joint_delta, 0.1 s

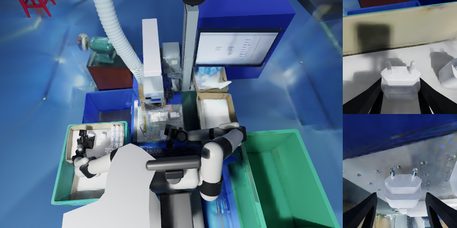R joints -49 38 -90 -116 -77 18 -76, 376 -39 31, 47 -16 -87, 32 95 0, 59. L joints -13 58 -36 -42 62 -24 -39, 409 548 -58, 80 -17 -57, -21 -98 0, 40. Camera -178 18 1226, 50 -3 -87, -7 -100 0

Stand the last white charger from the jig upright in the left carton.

R507494507521502482516494 L499506491491506502510516
